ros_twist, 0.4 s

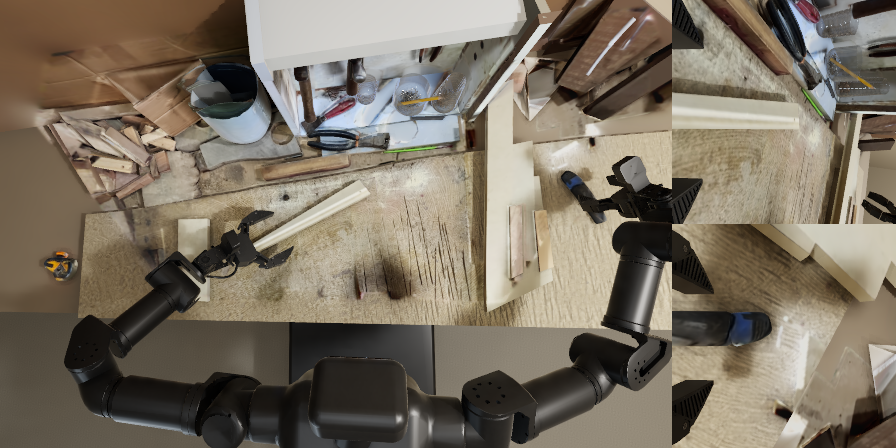R 499 -634 68, 33 12 -94, 57 -82 10, 80. L 388 205 53, 46 -75 -48, -85 -53 1, 108. Camera 278 -17 1201, 11 7 -99, 1 -100 -7

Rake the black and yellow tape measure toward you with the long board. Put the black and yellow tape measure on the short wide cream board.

right_twist: {linear: {x: 0.000, y: 0.000, z: 0.000}, angular: {x: 0.00, y: 0.00, z: 0.00}}
right_gripper: {position: 0.080}
left_twist: {linear: {x: 0.005, y: 0.008, z: 0.014}, angular: {x: 0.01, y: 0.00, z: 0.02}}
left_gripper: {position: 0.108}
